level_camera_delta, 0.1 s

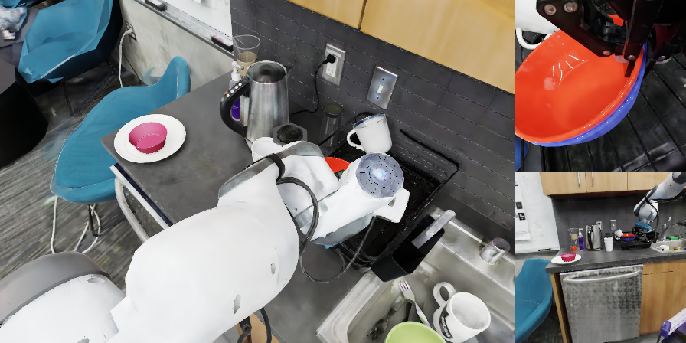R 204 675 483, 8 87 48, 36 43 -83, 10. Camera 910, -1 76 65, 100 1 0

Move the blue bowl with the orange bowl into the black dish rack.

R510516506500500497490
